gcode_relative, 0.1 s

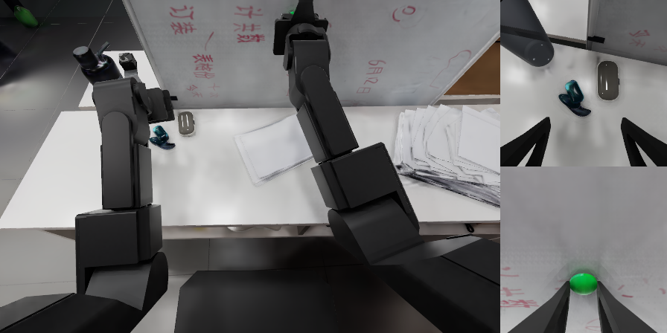R 755 -78 285, 99 2 -13, 2 -100 0, 27. L 605 262 147, 55 12 -82, 22 -98 1, 74. Base. Camera 219 23 557, 50 0 -87, 0 -100 0

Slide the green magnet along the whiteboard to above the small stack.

T1 G91 G1 X1.1 Y-0.1 Z0.3 A0.0 B0.0 C0.0 S0.0
T2 G91 G1 X0.0 Y0.0 Z0.0 A0.0 B0.0 C0.0 S73.9
